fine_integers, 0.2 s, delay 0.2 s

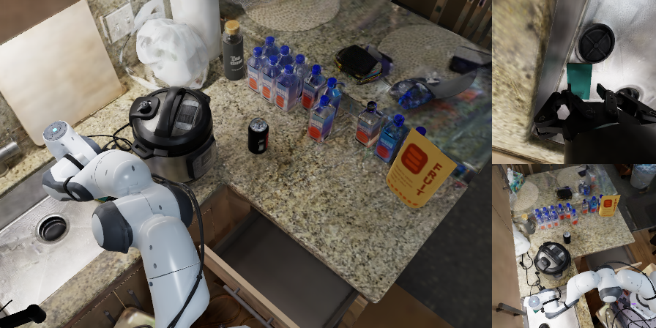R 476 612 73, 12 4 -99, -99 5 -12, 65. Camera -153 -152 1422, 53 18 -83, 31 -95 -1
47558,61198,7275,-20821,21920,-799,6549

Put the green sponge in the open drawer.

48144,61995,6799,-20721,21628,-836,6484
